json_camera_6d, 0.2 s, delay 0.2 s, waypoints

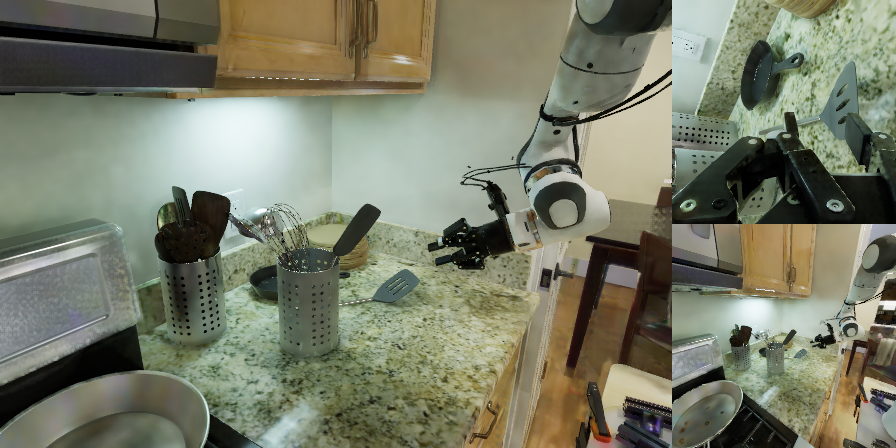R 232 69 966, -86 29 42, 48 75 46, 41. Camera 493, 1 -95 -32
{"arm": {"position": [0.232, 0.069, 0.966], "rotation": [0.182, -0.598, 0.780, 0.478, 0.747, 0.461], "gripper": 0.041}}

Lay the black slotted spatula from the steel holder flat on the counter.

{"arm": {"position": [0.231, 0.068, 0.964], "rotation": [0.179, -0.599, 0.781, 0.479, 0.746, 0.462], "gripper": 0.041}}
